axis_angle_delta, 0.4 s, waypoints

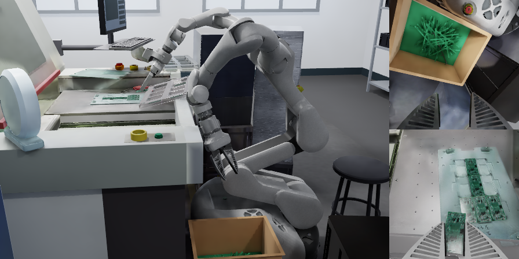R 575 -313 83, 54 -7 -84, -9 -100 3, 29. L 224 411 -96, -37 27 -89, -88 -41 23, 50. Camera 501 1786 599, -9 -93 -34, -100 10 0

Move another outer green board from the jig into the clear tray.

right position: -3.8 1.8 1.2; rotation: 0.46 0.74 -0.50 4.1; gripper: 1.8
left position: 0.0 0.0 0.0; rotation: -0.25 0.95 -0.17 0.2; gripper: 5.0
